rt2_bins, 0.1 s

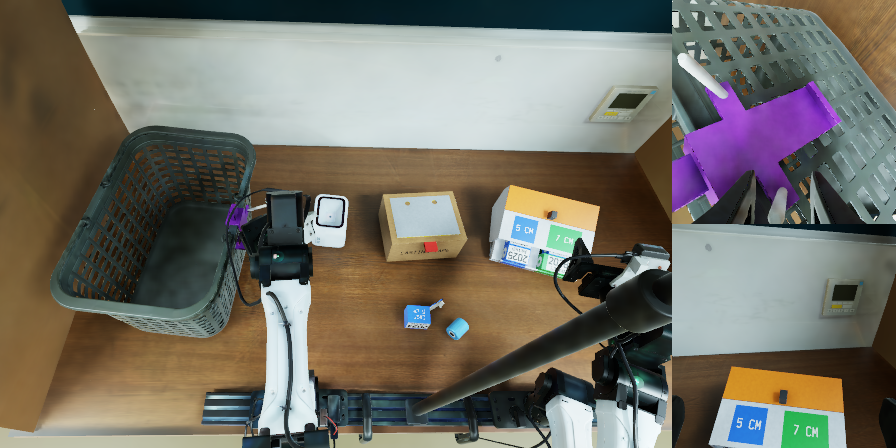R 231 -314 319, 97 -22 -6, -21 -97 8, 100. L 276 346 258, 56 47 -68, -58 -36 -73, 29. Camera -119 211 940, 54 -3 -84, 0 -100 4

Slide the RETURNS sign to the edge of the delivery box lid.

0 128 128 128 128 128 128 0 121 123 133 128 130 127 180
